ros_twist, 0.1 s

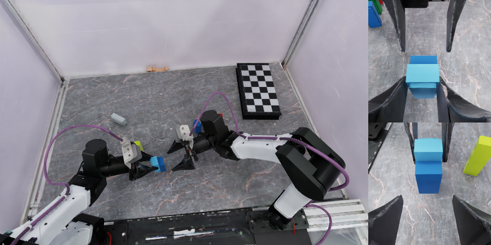R 209 39 112, -19 95 -25, 98 20 0, 63. L 198 98 123, 20 -95 -23, -98 -21 0, 31. Camera -100 9 843, 53 -3 -85, -9 -100 -2

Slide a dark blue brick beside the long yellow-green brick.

right_twist: {linear: {x: 0.001, y: -0.003, z: 0.004}, angular: {x: 0.00, y: 0.00, z: 0.00}}
right_gripper: {position: 0.063}
left_twist: {linear: {x: 0.000, y: 0.000, z: 0.000}, angular: {x: 0.00, y: 0.00, z: 0.00}}
left_gripper: {position: 0.021}
